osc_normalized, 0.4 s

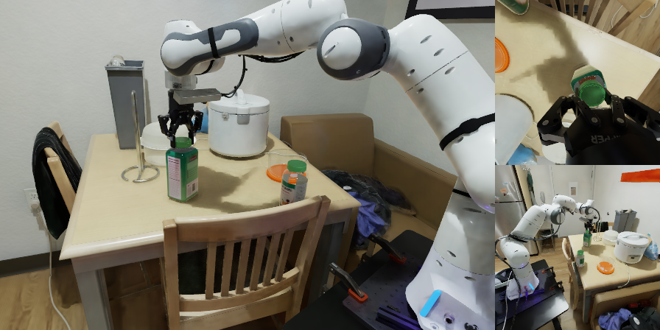R 732 206 185, -2 3 -100, 1 100 3, 58. Camera -60 645 531, 67 -61 -42, -65 -76 5

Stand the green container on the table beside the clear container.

[0.002, -0.003, 0.004, 0.006, -0.004, -0.006, -1.00]
